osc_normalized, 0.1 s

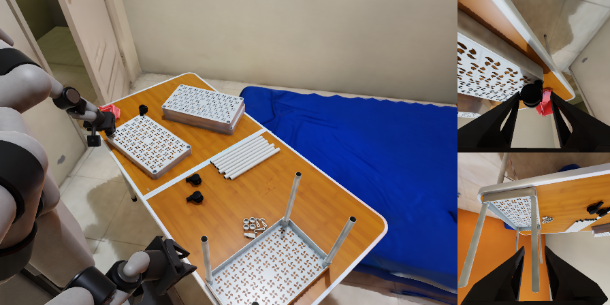R 218 -228 198, 69 -5 -72, 8 100 1, 36. L 238 493 67, 25 32 -91, -81 58 -2, 53. Camera 134 -507 860, 40 56 -73, 82 -58 0

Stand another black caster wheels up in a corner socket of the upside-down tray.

[0.000, 0.000, 0.000, 0.000, 0.000, 0.000, 0.19, -0.008, -0.005, 0.068, 0.002, -0.003, -0.002, -0.20]
